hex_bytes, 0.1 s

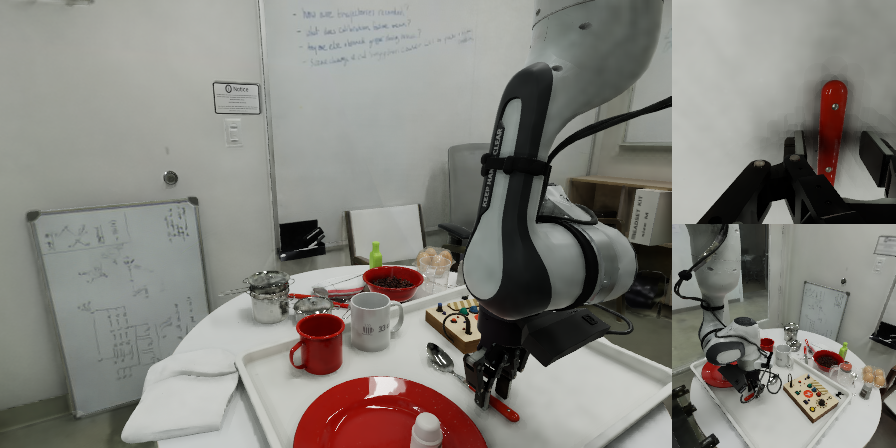R 241 409 482, -3 100 5, -88 0 -48, 45. Camera 429, -1 24 97, 100 2 0

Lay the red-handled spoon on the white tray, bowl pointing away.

80A7FF771800800800088
